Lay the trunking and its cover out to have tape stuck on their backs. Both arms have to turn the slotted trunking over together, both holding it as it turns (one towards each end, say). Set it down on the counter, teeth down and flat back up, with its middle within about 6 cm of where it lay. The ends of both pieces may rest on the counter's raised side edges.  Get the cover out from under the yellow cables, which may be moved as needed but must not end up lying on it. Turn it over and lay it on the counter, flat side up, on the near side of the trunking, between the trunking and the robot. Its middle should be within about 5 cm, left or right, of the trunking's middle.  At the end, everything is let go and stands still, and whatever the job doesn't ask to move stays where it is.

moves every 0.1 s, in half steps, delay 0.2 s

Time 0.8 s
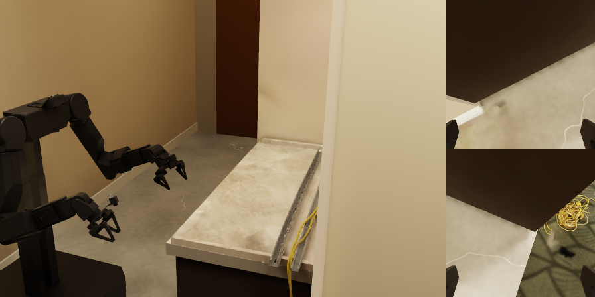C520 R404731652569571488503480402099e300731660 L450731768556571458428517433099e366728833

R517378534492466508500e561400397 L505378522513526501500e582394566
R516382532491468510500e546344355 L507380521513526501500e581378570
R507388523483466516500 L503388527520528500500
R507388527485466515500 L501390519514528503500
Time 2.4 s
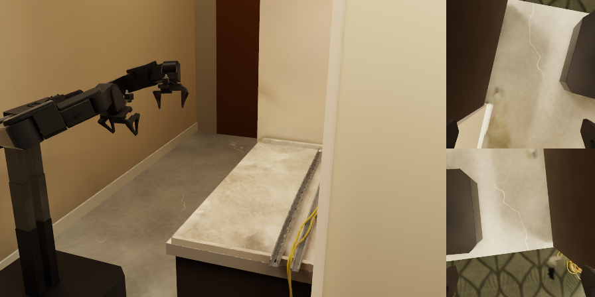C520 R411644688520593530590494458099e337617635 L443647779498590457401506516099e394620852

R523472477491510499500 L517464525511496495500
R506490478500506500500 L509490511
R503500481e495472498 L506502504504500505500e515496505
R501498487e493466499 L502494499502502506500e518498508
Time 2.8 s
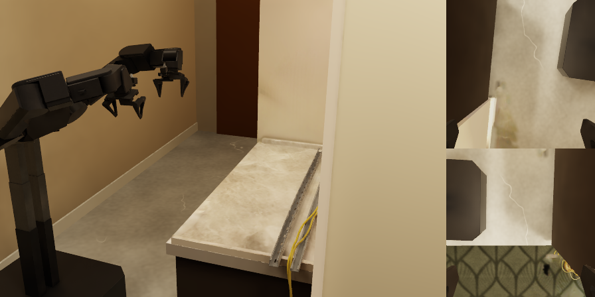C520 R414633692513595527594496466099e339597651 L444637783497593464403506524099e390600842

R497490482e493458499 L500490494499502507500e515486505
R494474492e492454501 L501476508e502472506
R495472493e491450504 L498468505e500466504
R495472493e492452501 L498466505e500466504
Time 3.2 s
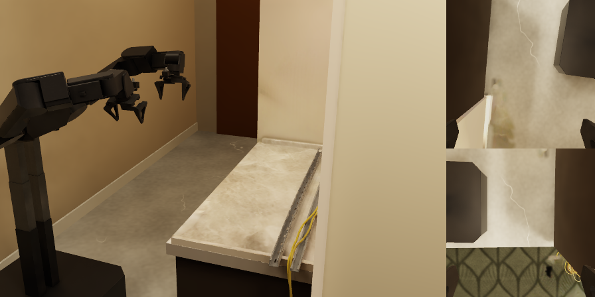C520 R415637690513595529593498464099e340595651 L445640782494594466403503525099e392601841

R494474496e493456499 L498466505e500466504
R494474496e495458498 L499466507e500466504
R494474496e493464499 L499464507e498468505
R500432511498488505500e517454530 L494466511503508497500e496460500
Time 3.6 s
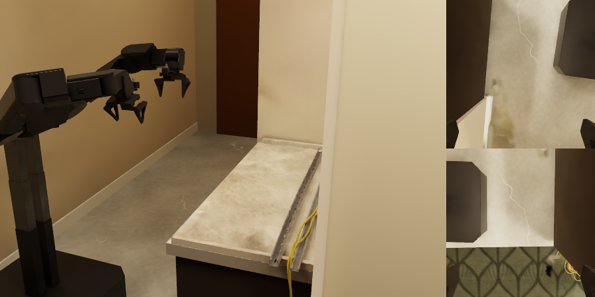C520 R415637690513595528593498464099e340591652 L445637782494594466403503525099e392598841

R501438513498488505500e519456529 L496472510503508497500e497464499
R521454509e513460521 L499476507e502468499
R508478499e502470499 L499478503501502502500e502472499
R504488494e502474495 L499484503e506474498
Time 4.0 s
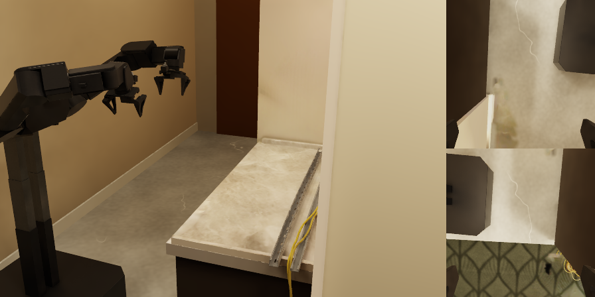C520 R414631692508596528596500471099e341587654 L444634783494594467404504528099e392595841

R502490495e501476493 L500486504502500504500e506474500
R500492494e501476491 L500490506502500506500e508478499
R499494498e503478492 L500494504503500507500e510480498
Re506478493 L500492504500502506500e508480499
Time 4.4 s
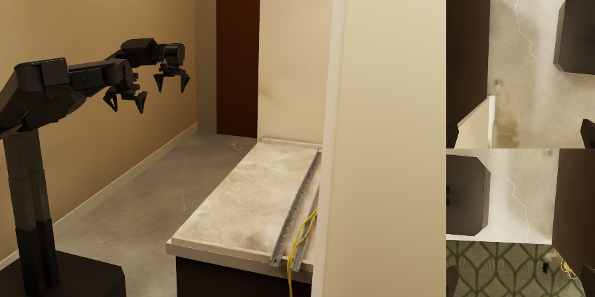C520 R415628692510596527595498470099e341584655 L444632783493594467405504529099e393592841

R500494500e504476494 L500484504e505476502
R499490498e502474495 L502476504e503472503
R499488498e500472496 L502470504e500470504
R500488500e502474495 L500470504e499470503
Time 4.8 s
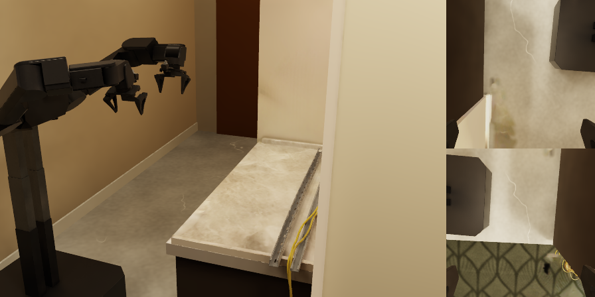C520 R414629691509596527595499470099e342582654 L444633783491594469405501531099e394590840

R500488500e503474497 L499466503e497460497
R501488502e503478497 L499470503e497466497
R500486500e499482498 L502476504e497474497
R500488500 L500476500
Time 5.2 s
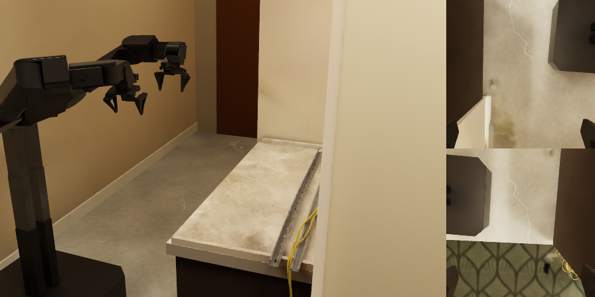C520 R414629691509596527595500470099e342580653 L444631783489594468405500531099e394588840

R502494499 L503482503
R503496501 L500490496
R503496501 L500492496
R503496501 L500492496
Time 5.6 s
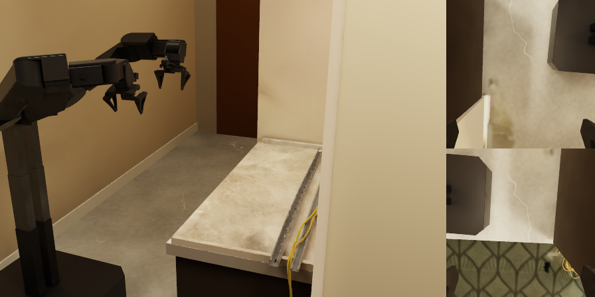C520 R414629691509596527595500470099e342579653 L444629784490594468405500530099e393585840

R503496501 L500492496
L500492496
L501494497
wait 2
B505500501
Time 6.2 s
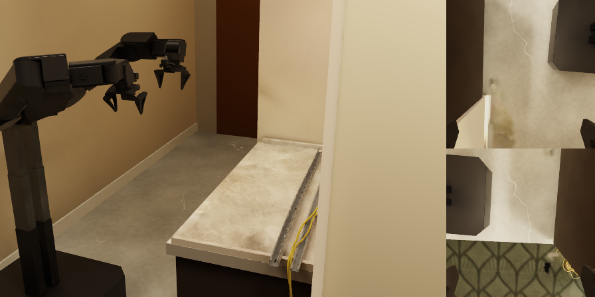C520 R414629691509596527595500470099e342579653 L444628784490594468405500530099e393584839

B510500501
B515499501
B519499501
B520499501
B520498501
B520498501
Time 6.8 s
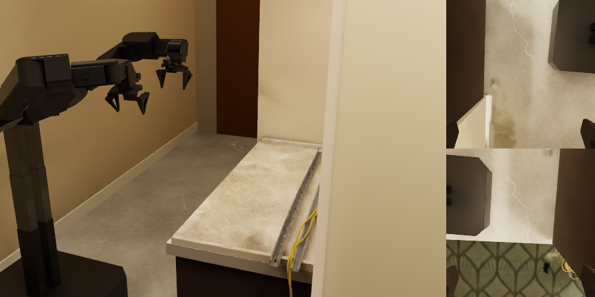C520 R417629690509596527595500470099e345579652 L447628782490594468405500530099e396584838

B520498501
B520498501
B520498500
B520498501
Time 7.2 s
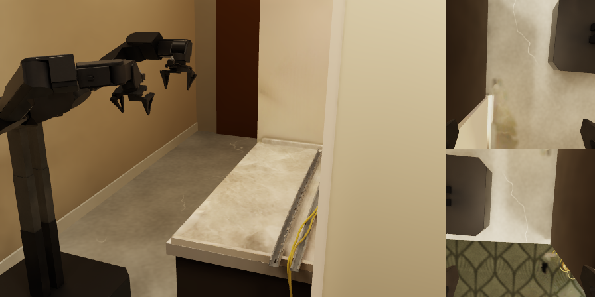C520 R422629688509596527595500470099e349579650 L451628781490594468405500530099e400584836

B520498501
B520498501
B520498501
B520498501
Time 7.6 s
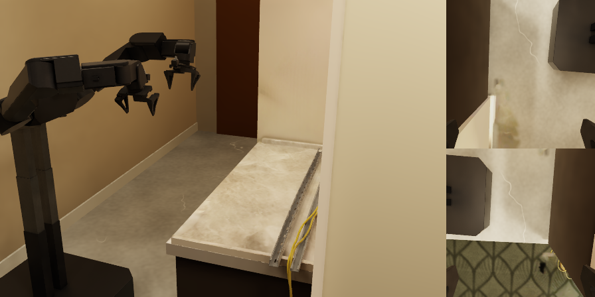C520 R426629686509596527595500470099e354579648 L456628779490594468405500530099e404584834

B520498501
B520498501
B520498501
B520499501
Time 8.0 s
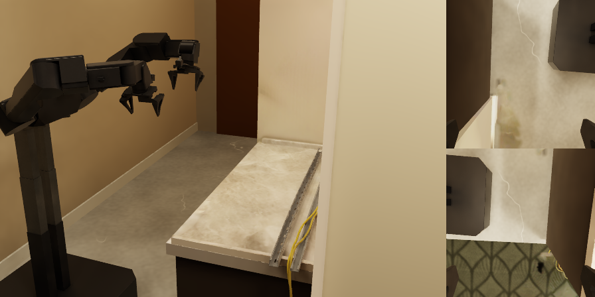C520 R431629684509596527595500470099e358579646 L460628777490594468405500530099e409584832

B520499501
B520498501
B520498501
B520498500
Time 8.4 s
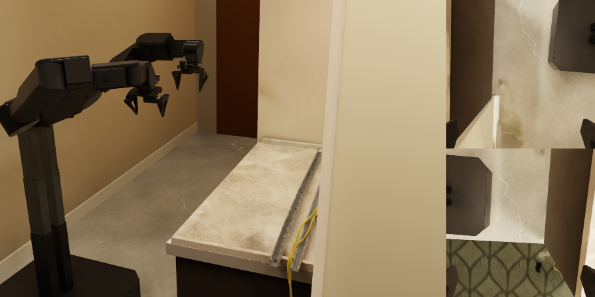C520 R435629682509596527595500470099e363579644 L464628775490594468405500530099e413584830

B520498500
B520498501
B520498501
B520498501
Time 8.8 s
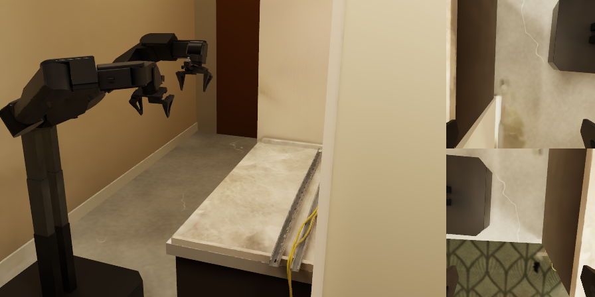C520 R440629680509596527595500470099e367579642 L469628773490594468404500530099e417584828

B520498501
B520498501
B520498501
B520498501
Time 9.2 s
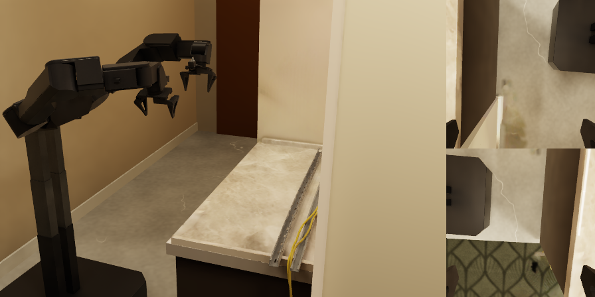C520 R444629679509596527596500470099e372579640 L473628771490594468404500529099e422584826

B520498501
B520498501
B520498501
B520498501
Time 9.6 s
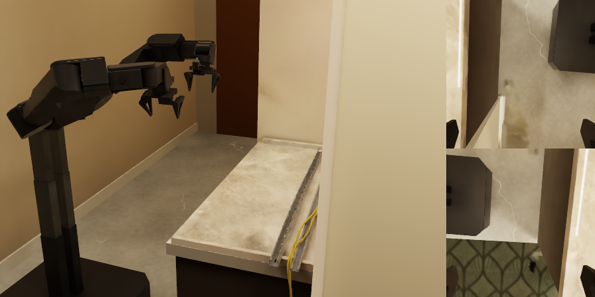C520 R449629677509596527596500471099e377579638 L478628769490594468404500529099e426584824

B520498501
B520499501
B520499501
B520498501
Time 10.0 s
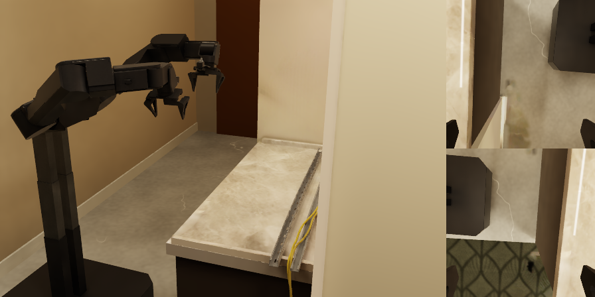C520 R453629675509596527596500471099e381579636 L482628767491594468404500529099e430584822

B520498501
B520498501
B520498501
B520498501
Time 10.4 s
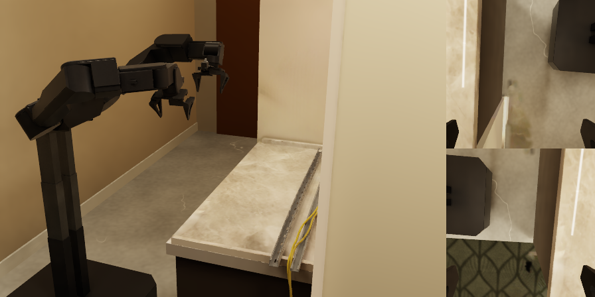C520 R458629673509596527596500471099e386579634 L486628766491594468404500529099e435584821

B519498500
B519498500
B519498501
B520498501
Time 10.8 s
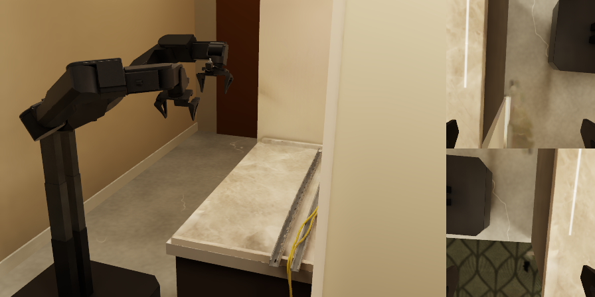C520 R463629671509596527596500471099e391579632 L491628764491594468404500529099e439584819

B520498501
B520498501
B520498501
B520498501
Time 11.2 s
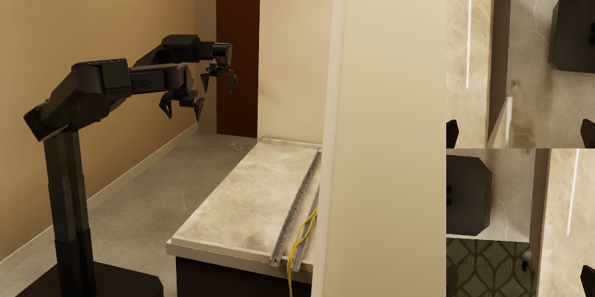C520 R467629669508596528596500471099e395579630 L495628762491594468404500529099e443584817

B520498501
B520498501
B520499501
B520499501
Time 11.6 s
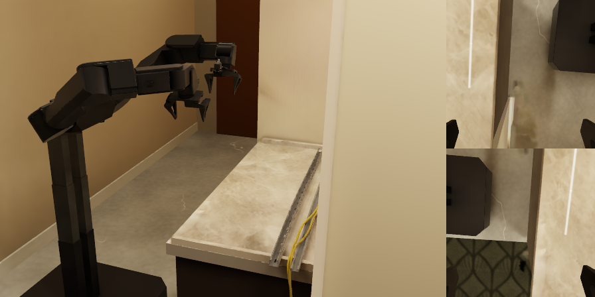C520 R471629667508596528596500471099e400579628 L499628760491594468404500529099e447584815

B520499501
B520498501
B520498501
B520498501
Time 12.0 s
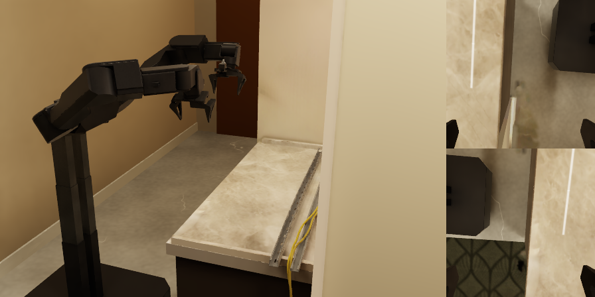C520 R476629666508596528596500472099e404579626 L504628758491594468404500528099e452584813

B520498501
B520498500
B520498500
B520498501
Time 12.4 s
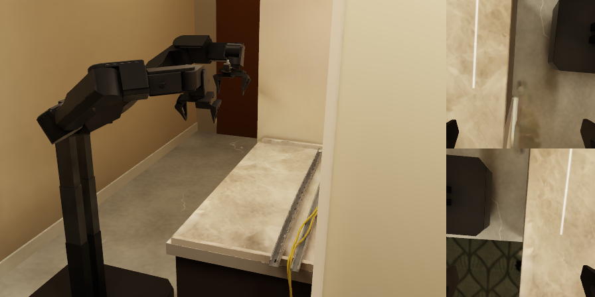C520 R481629664508596528596500472099e409579624 L508628757491594468404500528099e456584811

B520498501
B520498501
B520498501
B520498501
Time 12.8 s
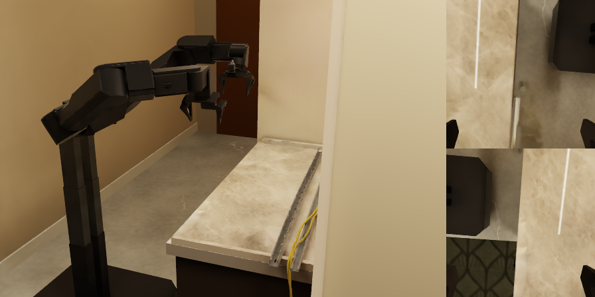C520 R485629662508596528596500472099e413579622 L513628755491594468404500528099e460584809

B520498501
B520498501
B520498501
B520498501
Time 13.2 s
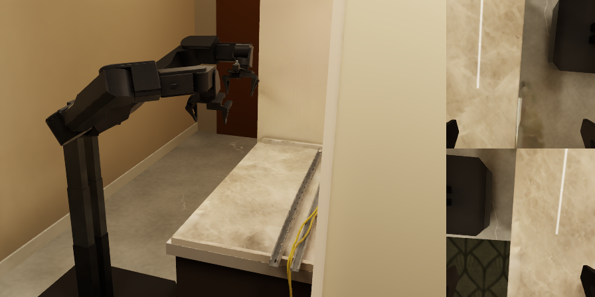C520 R490629660508596528596500472099e418579620 L517628753491594468404500528099e465584807

B520498501
B520498501
B520498501
B520498500
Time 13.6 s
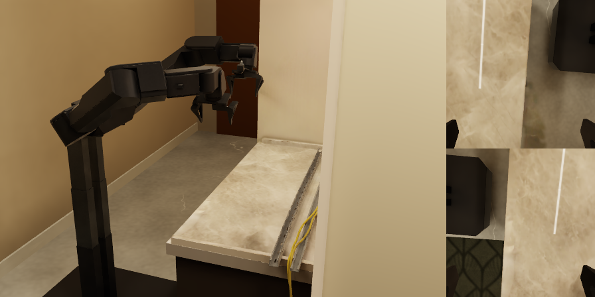C520 R494629658508596528596500472099e423579618 L521628751491594468404500528099e469584805

B520498500
B520498501
B520499501
B520499501
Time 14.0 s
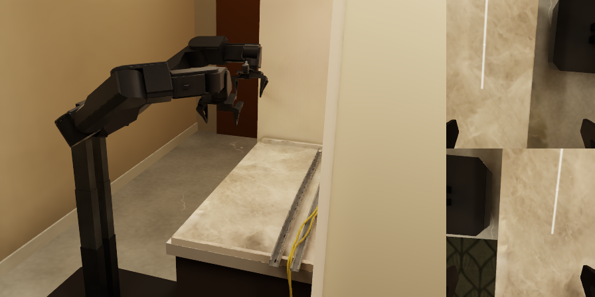C520 R499629656508596528596500472099e427579616 L526628749491594468404500528099e473584804

B520498501
B520498501
B520498501
B520498501
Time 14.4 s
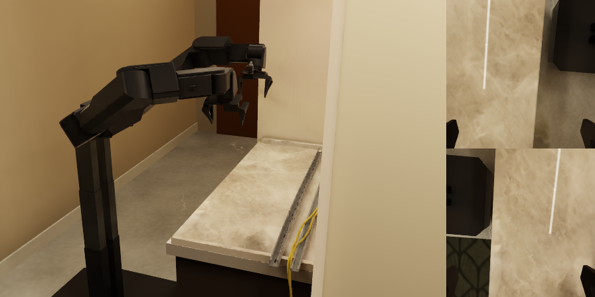C520 R503629654508596528596500472099e432579614 L530628747491594468404500528099e478584802

B520498501
B520498501
B520498501
B520498501
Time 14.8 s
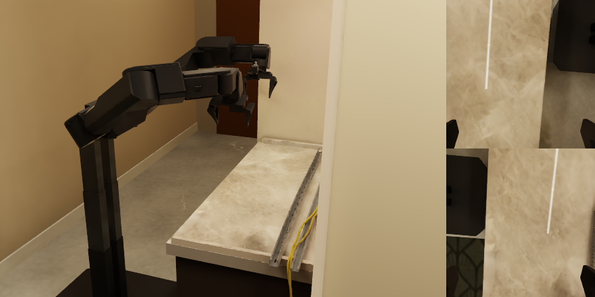C520 R508629653508596528596500473099e437579612 L535628746491594467404500527099e482584800

B519498501
B519498501
B519498501
B520498501
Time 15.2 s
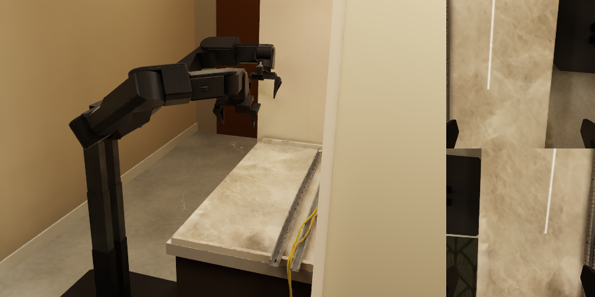C520 R513629651508596528596500473099e441579610 L539628744491594467404500527099e486584798

B520499500
B520499501
B520498501
B520498501
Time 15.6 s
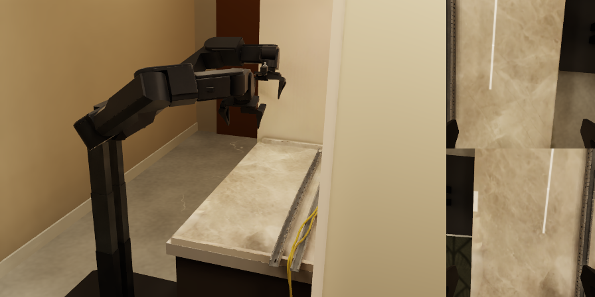C520 R517629649508596528596500473099e446579608 L544628742491594467404500527099e491584796

B520498501
B520498501
B520498501
B520498501
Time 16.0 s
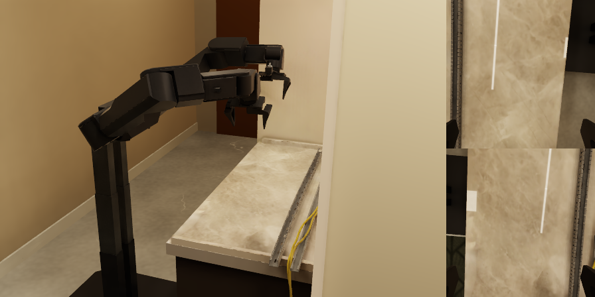C520 R522629647508596528596500473099e450579606 L548628740491594467404500527099e495584794

B520498501
B520498501
B520498501
B520498501
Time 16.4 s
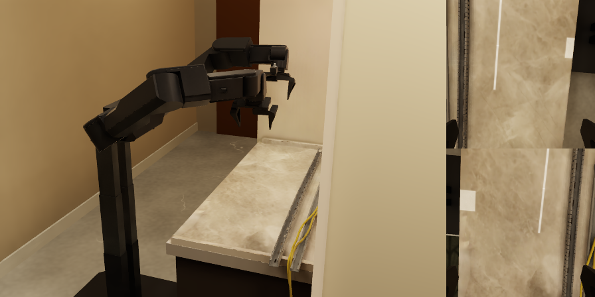C520 R526629645508596528596500473099e455579604 L552628739491594467404500527099e499584793

B520498500
B520498500
B520498501
B520499501
